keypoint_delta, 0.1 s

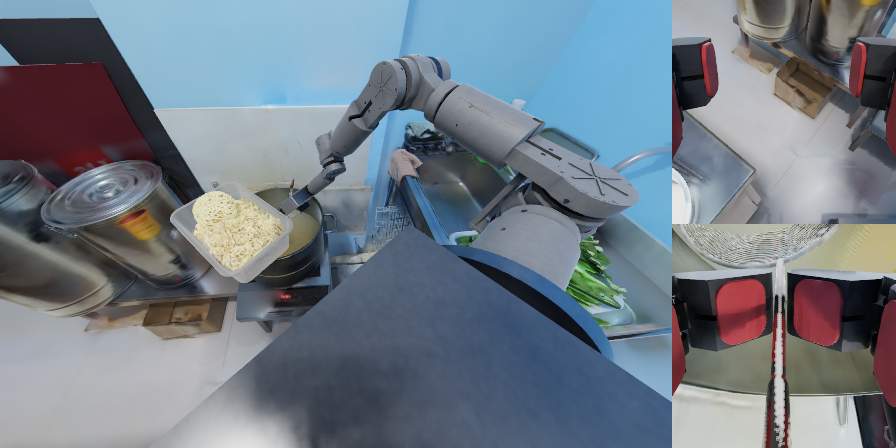R -233 715 684, -52 77 36, -62 -5 -78, 2. L -537 268 -200, -51 62 59, 75 0 66, 106. Base. Head -42 50. Camera 876, 0 76 65, 100 0 0

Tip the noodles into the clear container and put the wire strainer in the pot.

R499510500497499497503499504 L500500500 B500500500 E501500
